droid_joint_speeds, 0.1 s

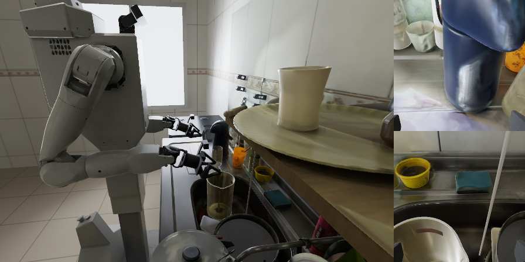R joints 31 -3 -2 126 -3 -27 1, 445 -234 343, 93 1 -36, 1 -100 -1, 89. L joints -31 5 2 -125 5 27 -1, 442 244 327, 92 0 -39, -1 -100 0, 89. Camera 260 -955 784, 13 93 -34, 99 -14 0

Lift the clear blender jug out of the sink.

[-0.06, -0.30, 0.01, 0.06, 0.09, -0.41, 0.33, 0.34, -0.06, 0.01, -0.02, -0.12, 0.11, 0.14, 0.12, 0.21]
